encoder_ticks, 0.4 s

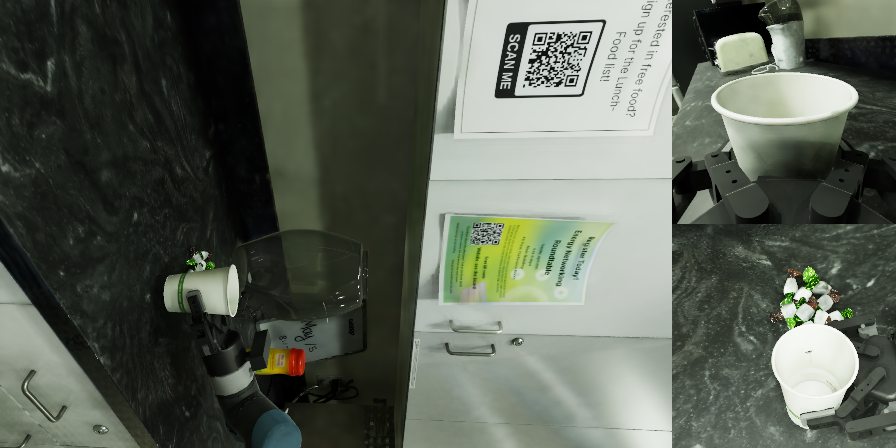R joints -222 -58 122 -112 -16 -124, 563 -11 74, 51 84 -21, 83 -54 -15, 72. Camera 185 573 369, 67 -74 -9, 6 -7 100
-481,1388,3437,772,1861,637,72

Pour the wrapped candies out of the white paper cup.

-483,1398,3447,761,1861,540,72
